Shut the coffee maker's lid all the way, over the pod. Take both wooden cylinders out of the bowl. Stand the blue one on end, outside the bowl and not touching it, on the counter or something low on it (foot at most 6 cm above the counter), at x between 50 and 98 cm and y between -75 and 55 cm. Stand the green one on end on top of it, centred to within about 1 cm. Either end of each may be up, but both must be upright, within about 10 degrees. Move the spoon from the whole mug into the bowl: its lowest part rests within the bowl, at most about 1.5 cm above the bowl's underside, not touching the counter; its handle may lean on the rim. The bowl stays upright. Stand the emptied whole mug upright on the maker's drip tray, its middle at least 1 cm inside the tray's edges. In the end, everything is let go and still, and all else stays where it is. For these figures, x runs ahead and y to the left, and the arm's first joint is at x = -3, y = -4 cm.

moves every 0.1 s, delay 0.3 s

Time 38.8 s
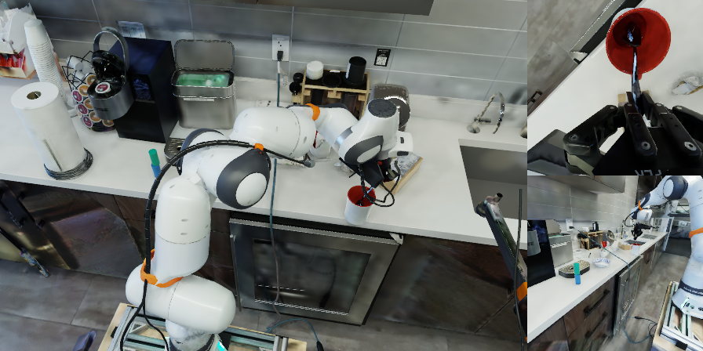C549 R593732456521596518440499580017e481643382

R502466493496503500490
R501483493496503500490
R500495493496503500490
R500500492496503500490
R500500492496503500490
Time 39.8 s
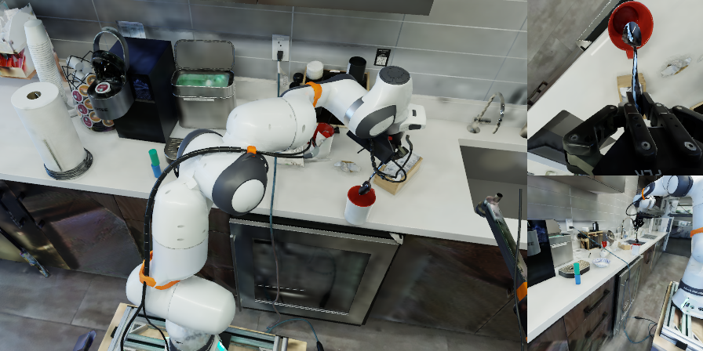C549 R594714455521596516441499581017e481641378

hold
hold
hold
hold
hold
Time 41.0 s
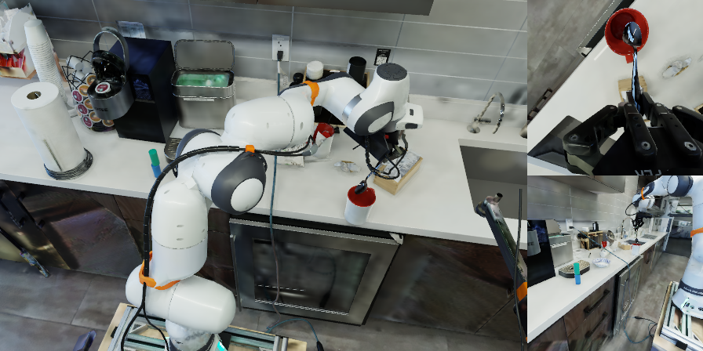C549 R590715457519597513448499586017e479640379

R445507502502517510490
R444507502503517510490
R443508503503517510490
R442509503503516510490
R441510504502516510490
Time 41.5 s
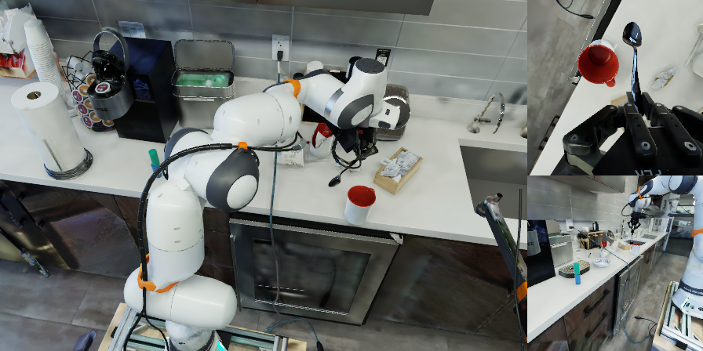C549 R573718462512599509469495595017e475639378

R441511504502516510490
R442511504502516510490
R442512504503516509490
R443512504503516509490
R442513505503516510490
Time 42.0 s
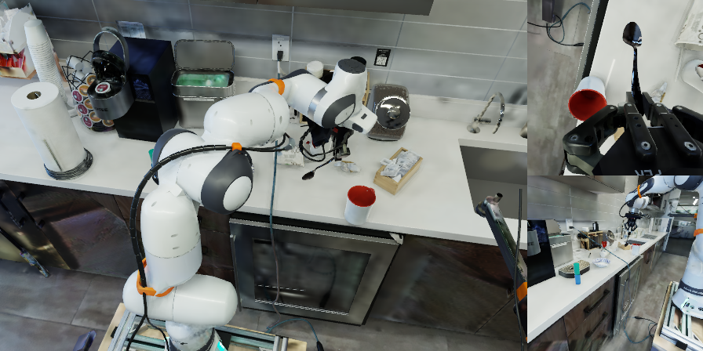C549 R556723466503600508491492599017e472636374

R443513506504516509490
R444514508504516510490
R444516509505517510490
R444516510506517510490
R445517510506517509490
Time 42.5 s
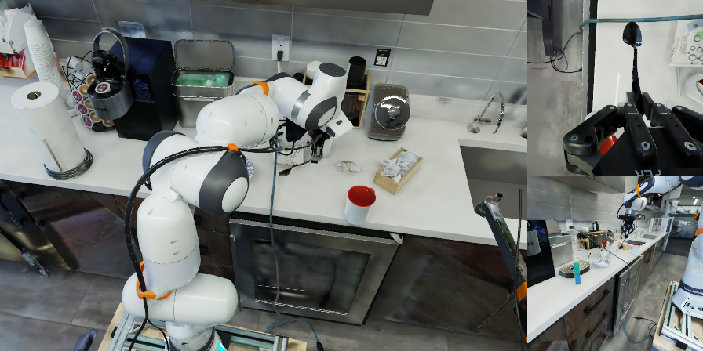C549 R538728468495600506512494599017e469635372

R445517509506517509490
R445517509505517510490
R445517508505517510490
R446517508505517510490
R447517508505517509490
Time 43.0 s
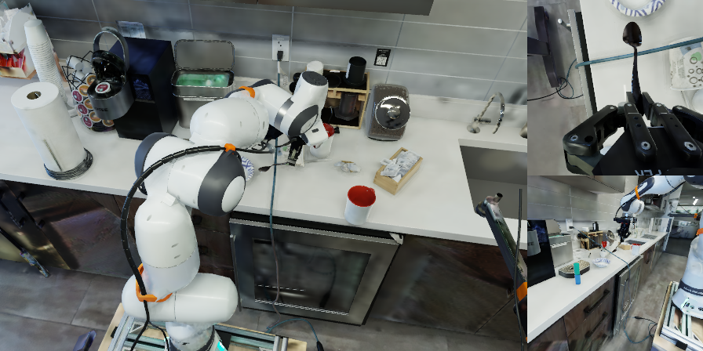C549 R523735472488599509531495595017e467634370

R447517508505517509490
R447517508505517509490
R450520507505516509490
R454522505505515508490
R466516502504512506490
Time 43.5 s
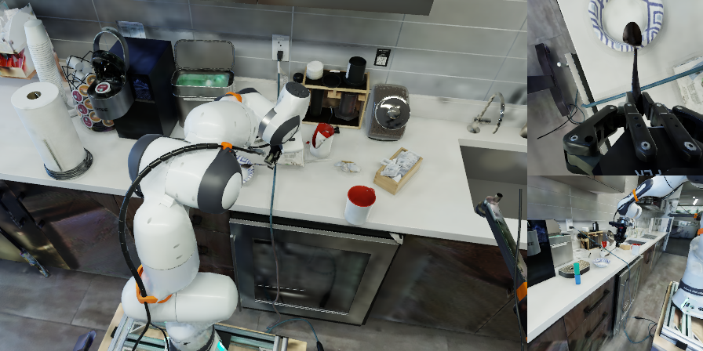C549 R507743476481597513550499587017e465634370

R478519500504508504490
R486519500504506503490
R491521501504504502490
R493521501503503502490
R494516502503502501490
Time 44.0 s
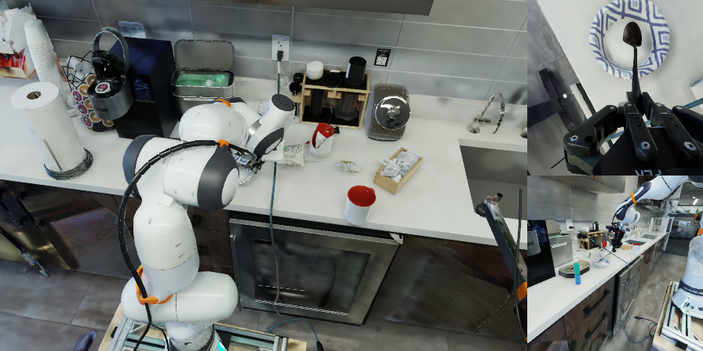C549 R494751478476596517562501579017e464634371

R495514502503501501490
R495512502504500501490
R495511502504500501490
R496512501504500500490
R496512501504500500490
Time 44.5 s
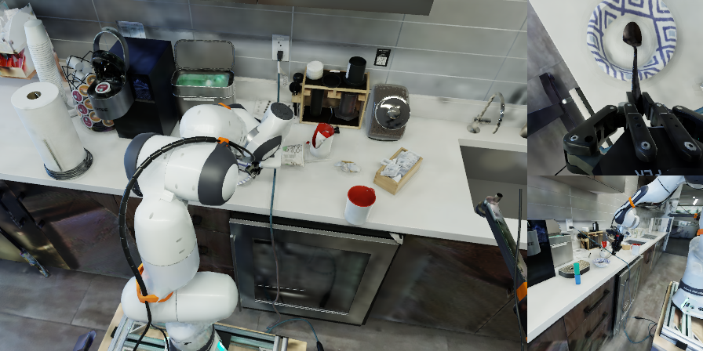C549 R493757478476595517564502577017e463635374

R496512501504500500490
R497509500504500500490
R497506500503500500490
R497504500503500501490
R497504500503500501490
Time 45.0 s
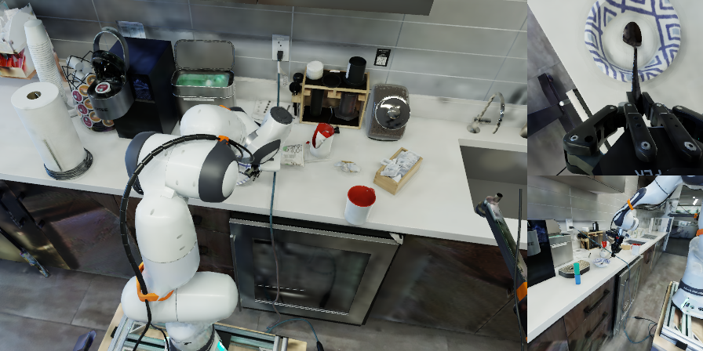C549 R493760478476595518564502577017e463636376

R497504500503500501490
R497504499503500500490
R498503499
R499502498
R499501498
R499499498
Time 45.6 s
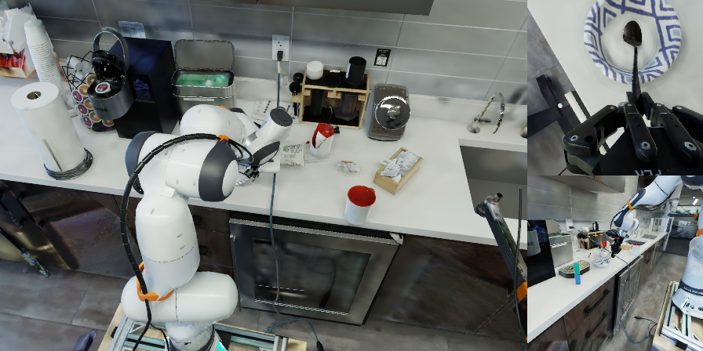C549 R492761479476595520564501577017e463636376

R499498498
R499498498
R499498498
R499498499
R499498499
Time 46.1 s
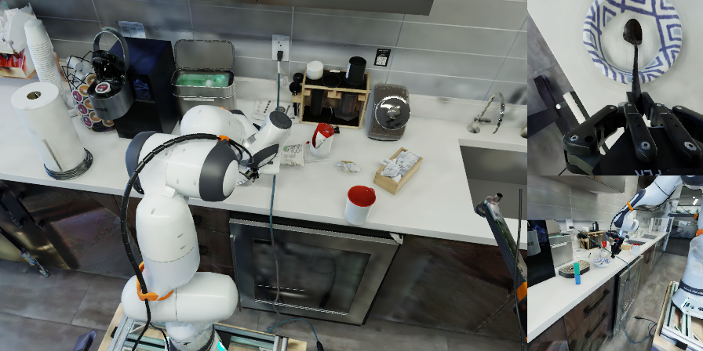C549 R492762478476595520564500577017e463636376

R500498500
R500498500
R500498500
R500498500
R500498500500500500525
R500498500500500500525
R502480499500500500525
R504461497500500500517
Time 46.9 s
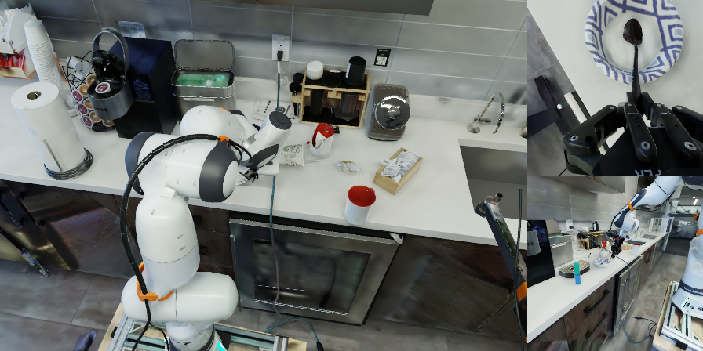C549 R492762478476595521564500577017e463635375

R517455491498503499500
R528455485496506499494
R539468480495508499494
R545481478493509498495
R546491479492510498500
